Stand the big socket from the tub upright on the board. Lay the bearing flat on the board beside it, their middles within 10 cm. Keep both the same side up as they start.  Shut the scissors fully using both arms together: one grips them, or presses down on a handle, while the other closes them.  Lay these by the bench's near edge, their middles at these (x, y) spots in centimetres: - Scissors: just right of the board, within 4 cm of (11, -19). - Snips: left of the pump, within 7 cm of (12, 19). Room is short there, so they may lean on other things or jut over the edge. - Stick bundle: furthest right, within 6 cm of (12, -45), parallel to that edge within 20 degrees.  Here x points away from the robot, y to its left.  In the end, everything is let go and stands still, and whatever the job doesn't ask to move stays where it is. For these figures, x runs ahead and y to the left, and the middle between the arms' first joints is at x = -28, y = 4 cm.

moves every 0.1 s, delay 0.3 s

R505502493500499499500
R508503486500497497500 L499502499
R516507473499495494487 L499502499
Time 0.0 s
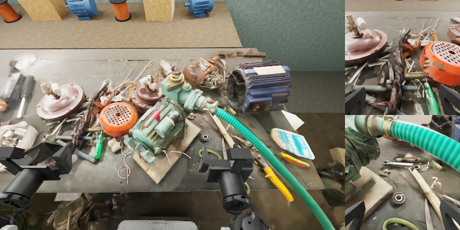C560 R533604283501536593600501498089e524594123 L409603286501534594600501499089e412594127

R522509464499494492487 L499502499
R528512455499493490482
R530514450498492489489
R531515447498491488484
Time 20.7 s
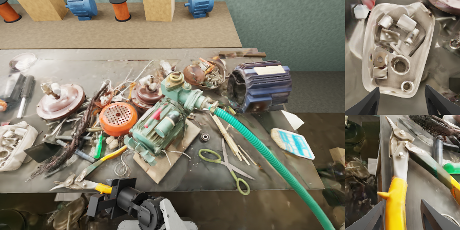C560 R440632256416547529515469594044e530600141 L347612275487580558597500523055e330552139

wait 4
R506492497
R512484494
R520479492499502500500
R527482491497503500500
R536487487494507501500
R543491485491511501500
R549495479488513500500
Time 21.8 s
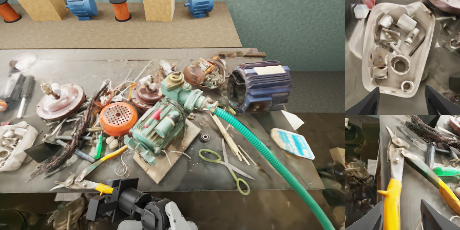C560 R446623254416546530516469594044e533599137 L347612275487580558597499523055e330552139

R550495476488513501500
R551495481489514501500
R552497485489516501500
R551498495490517502500e502484473
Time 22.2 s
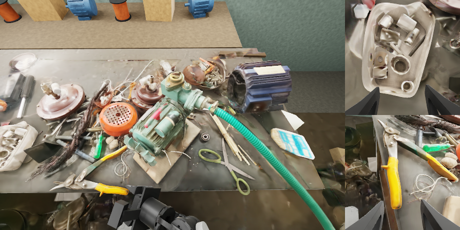C560 R463619250421549536531480593044e537594126 L347612275487580558597499523055e330552139

R550499504492518502500e497489480
R546502517495519502500
R543504527497521502500
R537505535498520503500
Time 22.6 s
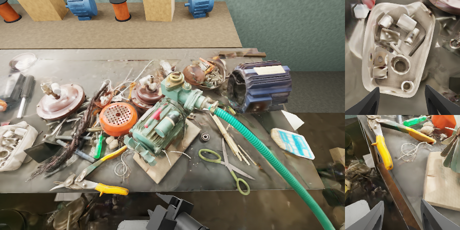C560 R488618246430554548554495584044e538588114 L347612275487580558597499523055e330552139

R534508539499520503500
R532507545501520502505
R532506546501520502505e478515527
R531506545501519502500e482515530
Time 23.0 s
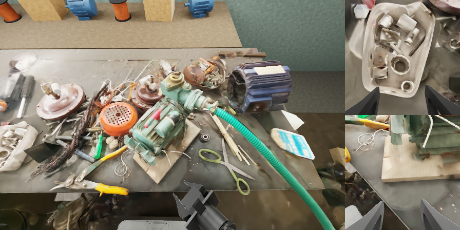C560 R505619259445554564575498566044e530590116 L347612275487580558597499523055e330552139

R533507545502519501500
R533507543502518501500
R526507540501517503500e487512532
R521505533500514502500e497509527
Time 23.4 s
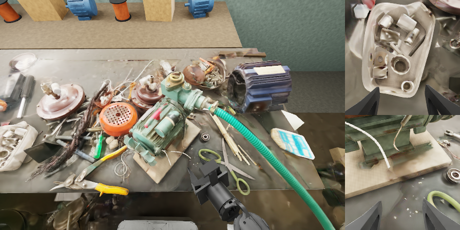C560 R521622277465551578591497542048e522595127 L347612275487580558597499523055e330552139

R519505527500510501500
R514504519500507500500
R511503513500506500500
R503502506e507501503
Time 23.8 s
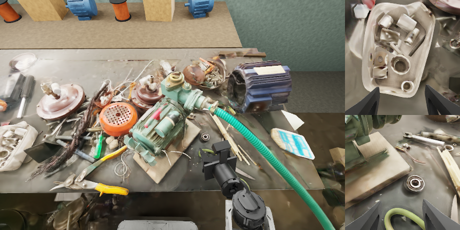C560 R529624289479550584597499525048e518599136 L347612275487580558597499523055e330552139

R500502501e510500499
R501504498
R504504497
R502504498
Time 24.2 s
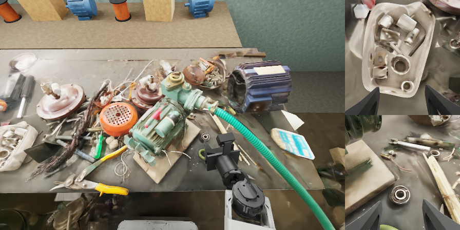C560 R532623295484548586598500518048e517600141 L347612275487580558597499523055e330552139

R501504498
R501503499
hold
hold
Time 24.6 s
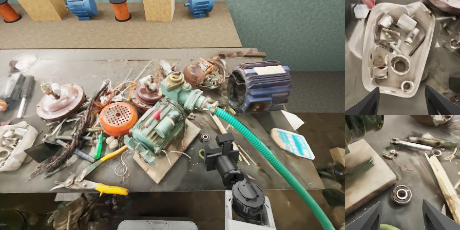C560 R532624294484549586598500519048e519600141 L347612275487580558597499523055e330552139

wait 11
L498507504500500500495
L496514509500500500495
R498505503498503500500 L493519515500500501494
R497509506496506500500e499502506 L491516521
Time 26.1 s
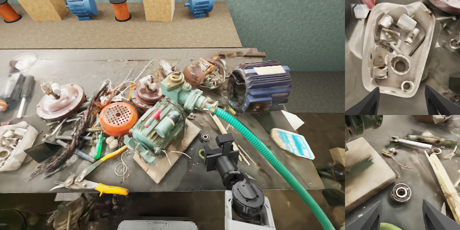C560 R533624294484549586598499519048e519600141 L347614275486581558597499524053e330552141

R494513510495508500500e496502510 L492511520
R490512513495508500500 L493508516
R495511515497506500500 L495509513
R493510514499503501500e501503514 L497510511
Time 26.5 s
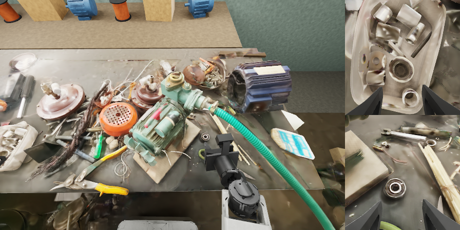C560 R533629295491554584599499511048e518601143 L345623280486581557597500524047e329554145

R494509513e512503511 L496508510
R499507511 L498507509
R503503507500500500460 L500505506501500500460
R500500504501500500460 L499503503500500499460
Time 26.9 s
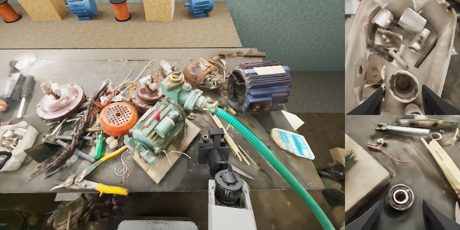C560 R530634300496557582600500505048e516602148 L344627283486581557597500524047e330556149

R499500501501500500466 L499500501500500500466e497497502
R499500501500500500468 L499500500500500500466
R499500500500500500468 L499500500500501500466
R499499500500500500468
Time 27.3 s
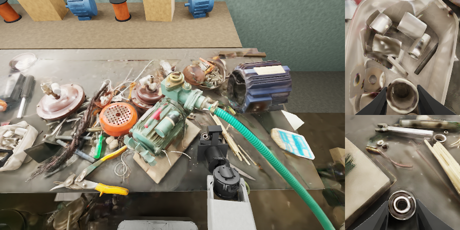C560 R531634302496557582600500505032e518602150 L344628286486580558597499524035e330557151

hold
hold
hold
hold
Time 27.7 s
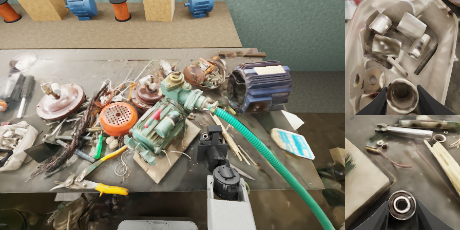C560 R531634302497557582600500504032e518602149 L344628286487580558597499523035e329556151

R500494494 L500491500
R501488488500499500490 L500481500
R498484478500497500490e514495477 L500467500
R494485471500495500490e519493470 L504454503
R487492463500492500490 L509456502
R481498459499490500490 L515465498501503500490
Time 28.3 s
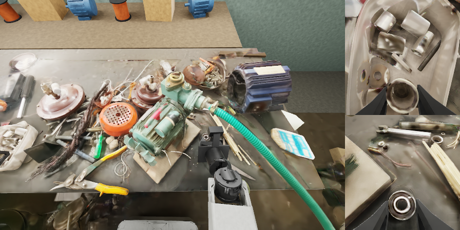C560 R531630298496557582600500505032e520601145 L342623283486582556597500524035e328554150

R470501457499488500490 L527479493500506500490e490482498
R467499458500487500490 L536489489500508500490e490481498
R463496459500487500490 L546493486500511500490
R462495460500487499490 L555494484500512499490
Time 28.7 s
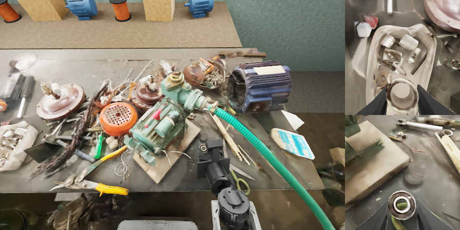C560 R525628286487557581599500516032e525598133 L345608285487580558597500522035e326551149

R464494466500487500490 L560494484501513500490
R467495471500489500490 L561492485501513500490
R474499483500492499490 L561491486501513500490
R477499494501494499490 L560491488502513500490
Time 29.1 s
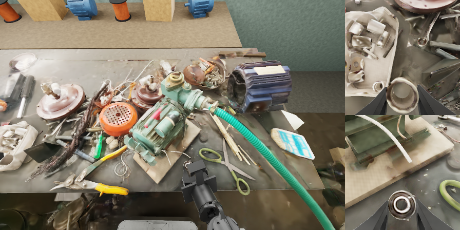C560 R506626269470557576593501536032e531592120 L367608276497582558600499506035e324546148

R478501510501496500490 L560490491503513500490
R482503522 L559490493503513500490
R487505526 L560490495503513500490e502514524
R488504524 L560491497503513500490e508521524
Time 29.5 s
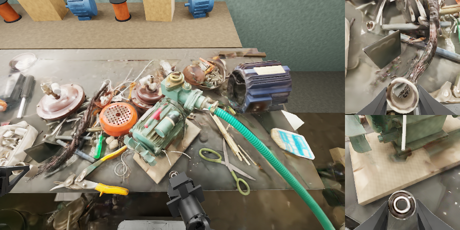C560 R496627265464557574590500544032e533591119 L391608267508582556599499487035e323546151

R491506516 L562492499504514500490
R494507510 L569494498503515499490e522540525
R498504504 L577495497503515498490e528546527
R498501502 L581497497503516499490e532547532
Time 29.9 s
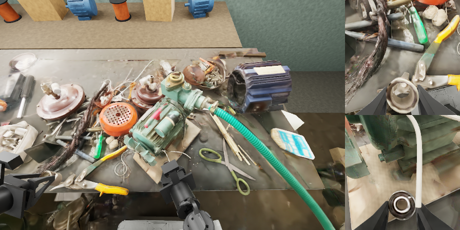C560 R492629273464557574589499545032e531595125 L409609262515583554596500473035e325551157

R498500500500499500514 L580496498503517499490e534546535
R499500500500499500512 L581496499503517499490e535544538
R499500499500500500511 L572495501503515499490e531537538
L563495501503513499490e527529536
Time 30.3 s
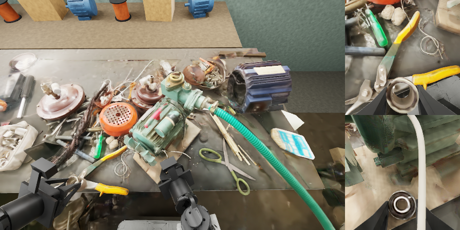C560 R492630275464557574590499544032e530596128 L429611258524583551591499459035e332562163

L546493504504509499490e518518532
L530493506503505499490e510509526
L512492508503502499490
L501493508
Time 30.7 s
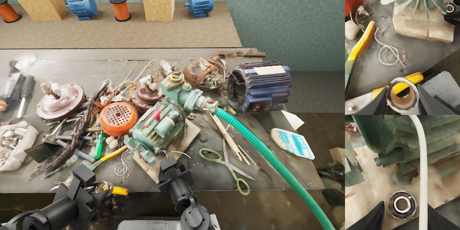C560 R492630275464557574590499544043e530596128 L450613255532583546583498445035e340572172

L500495504
L502497501
L502497501
L501497501
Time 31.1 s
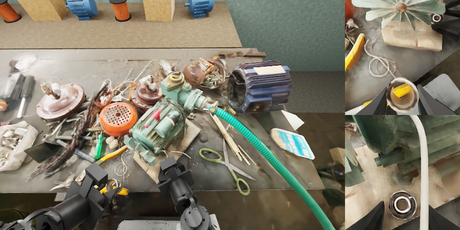C560 R492630275464557574590499544043e530596128 L455612256534581547582500442035e343574178

L501497501
L501497501
L501498501
hold
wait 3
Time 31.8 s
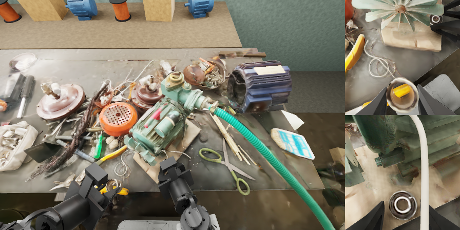C560 R492630275464557574590499544043e531595126 L455611256534581548581500442035e342574178

R503497493
R508495485
R516492475
R524491470498500499500
R537493473495501496500
R544494478493502494500
R553496484492504493491
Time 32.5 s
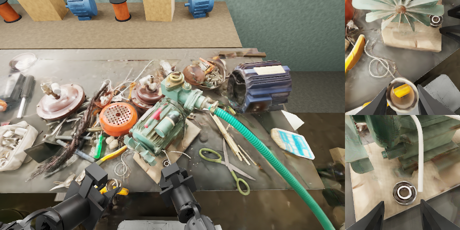C560 R496626268464557574590499544043e533592121 L455611256534581548581500442035e342574178

R556495488492504492491
R557496488492504492491
R557495488491503492500
R555498489491503492493
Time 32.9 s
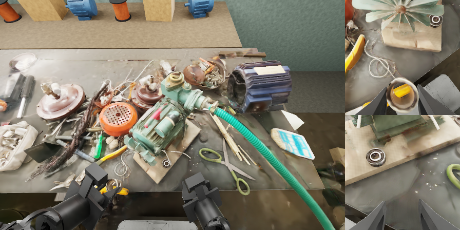C560 R513625261472566570591496541036e541588115 L455611256534581548581500442035e342574178

R553498492492503492495
R544500498494503494495
R537502502495502495500
R526506510497501497500
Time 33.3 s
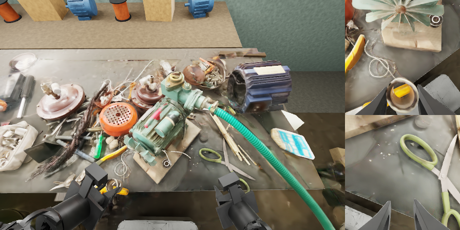C560 R539623257485577562593490536025e553585115 L455611256534581548581500442035e342574178

R520510516
R514508517
R510506514
R504502508
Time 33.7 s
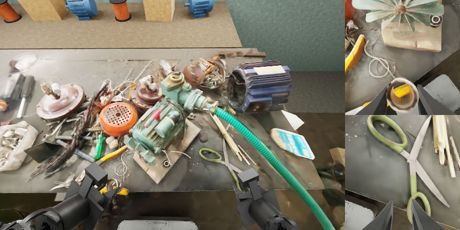C560 R550626259490581558593487534022e560584118 L455611256534581548581500442035e342574178

R502499504
hold
Re497502501
Re497502501
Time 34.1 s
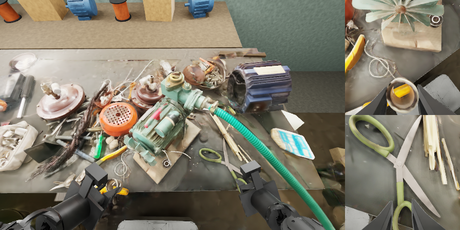C560 R553627262490581558593487534022e561586122 L455611256534581548581500442035e342574178

hold
hold
hold
hold
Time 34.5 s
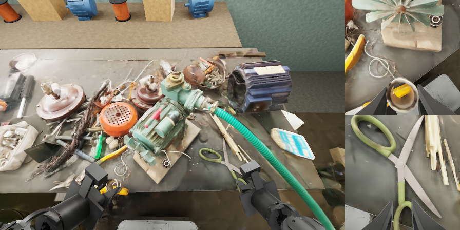C560 R553627262489581558593487535022e561586122 L455611256534581548581500442035e342574178

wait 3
R499505502502499501500
R498510504504499502500
R497517504505499503500
R497519504505499503500
R498516503
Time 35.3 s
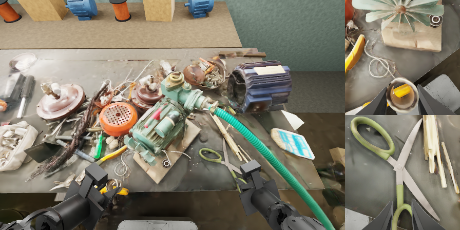C560 R553628263488579561593487535022e560586122 L455611256534581548581500442035e342574178

R498513502
R497507502500499500477
R498502502500500500477
R499502499499500500491
